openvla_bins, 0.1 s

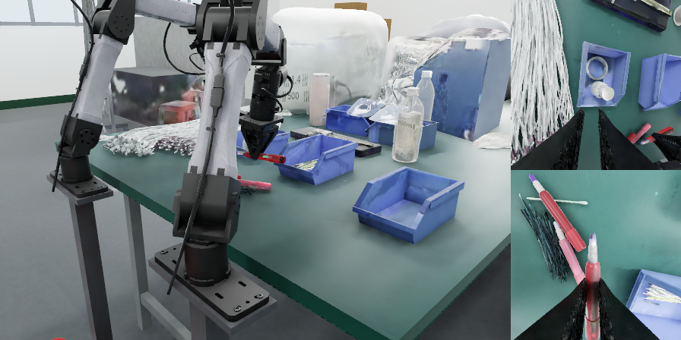R 2 -39 952, -14 90 41, 56 -27 78, 15. L -65 -206 1188, 43 85 32, 68 -7 -73, 21. Camera 357, 0 -94 -33

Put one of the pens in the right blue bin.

138 128 121 125 142 130 29 128 128 128 128 128 128 59
